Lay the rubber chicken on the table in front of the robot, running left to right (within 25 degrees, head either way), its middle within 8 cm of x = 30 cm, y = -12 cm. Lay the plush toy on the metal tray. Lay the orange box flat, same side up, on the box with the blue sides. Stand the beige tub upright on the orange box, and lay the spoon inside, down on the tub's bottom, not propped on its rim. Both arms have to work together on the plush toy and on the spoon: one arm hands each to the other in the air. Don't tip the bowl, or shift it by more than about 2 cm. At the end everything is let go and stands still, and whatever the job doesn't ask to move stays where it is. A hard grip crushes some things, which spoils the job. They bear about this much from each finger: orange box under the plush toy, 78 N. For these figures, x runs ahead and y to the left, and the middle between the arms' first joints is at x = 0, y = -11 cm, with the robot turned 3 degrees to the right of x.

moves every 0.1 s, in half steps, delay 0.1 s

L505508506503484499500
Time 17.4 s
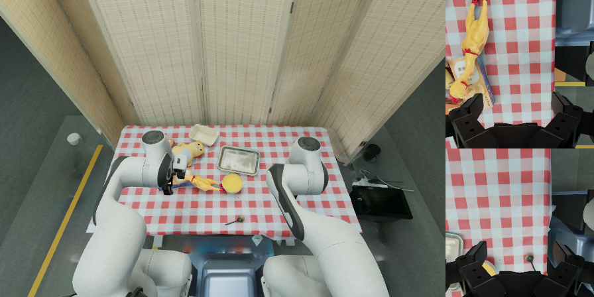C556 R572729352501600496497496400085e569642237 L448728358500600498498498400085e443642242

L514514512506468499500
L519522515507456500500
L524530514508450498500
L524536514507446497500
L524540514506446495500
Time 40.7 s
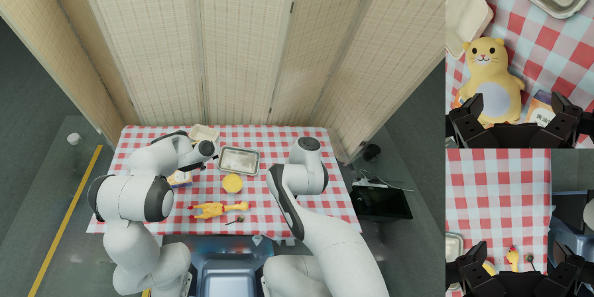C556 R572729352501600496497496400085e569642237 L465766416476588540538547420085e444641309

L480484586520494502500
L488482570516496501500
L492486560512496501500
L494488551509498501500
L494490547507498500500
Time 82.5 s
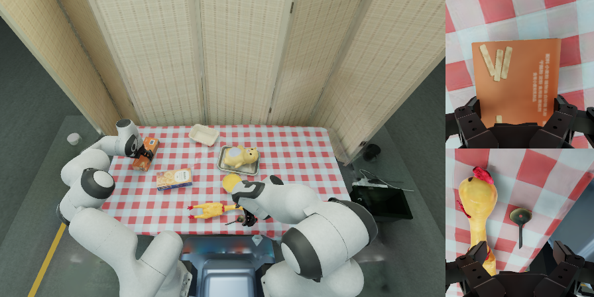C556 R524785341460590485534500406085e563635284 L383794431500600500402500518077e389679324

L499506497500500500460
L501504498500500500460
L501504498
L501504498
L501504498
L501504498
L501480498
L501454498
L501430498
L501406498
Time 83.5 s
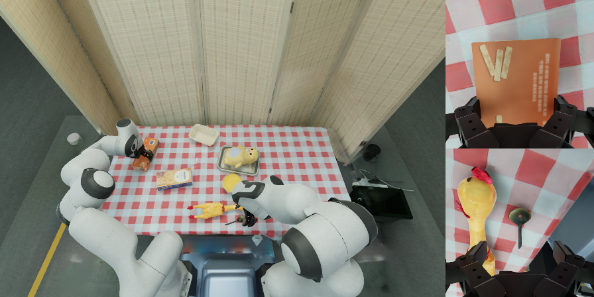C556 R524785341460590485534500406085e563635284 L383793430500600500402500519077e389679323

L501418496
L503440492
L504466491
L508482488499498494490
L510488490500498493490
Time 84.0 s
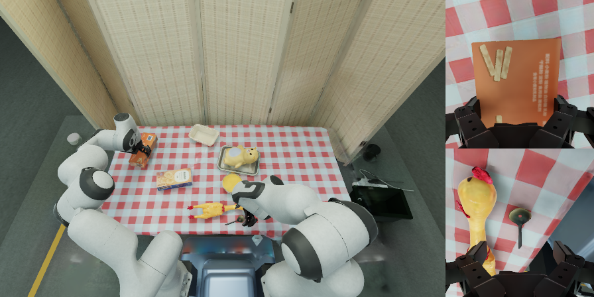C556 R524785341460590485534500406085e563635284 L382784431497600500402497519077e391674321

L508486491500498493490
L503484495
L501486498
L501488498
L503494499
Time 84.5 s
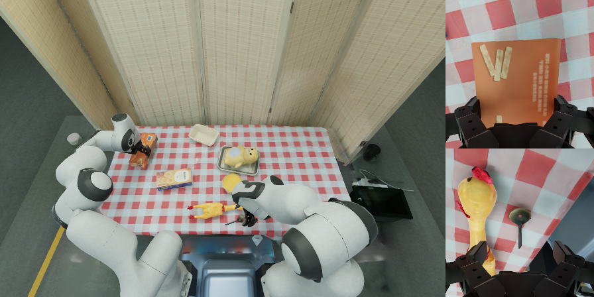C556 R524785341460590485534500406085e563635284 L382783430501600500402500518077e391674320

hold
hold
hold
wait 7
L504494498500486500490
L511486495500470500490
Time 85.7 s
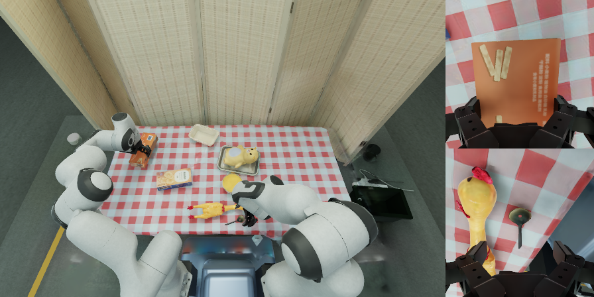C556 R524785341460590485534500406085e563635284 L383782430501600500402501518077e391673320

L518480491500456500490
L526474484501450503490
L538472477499446504490
L545472473499444504490
L553474469501444506490
